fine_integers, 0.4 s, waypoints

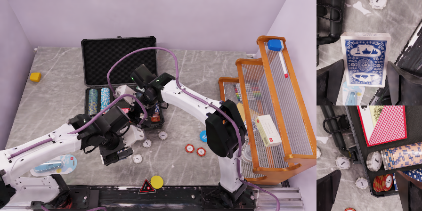R 294 19 103, 3 44 -90, 99 -13 -4, 83. L 144 116 116, 14 -33 -93, -95 -32 -3, 65. Camera -166 1 953, 52 -5 -86, -1 -100 5
29423,1945,10317,-20981,-18223,-4529,8337,14428,11644,11598,23670,-17098,4625,6532

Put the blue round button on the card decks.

29112,-4720,11782,-23507,-15456,-6313,7786,16709,11617,13819,23349,-17499,4748,5071
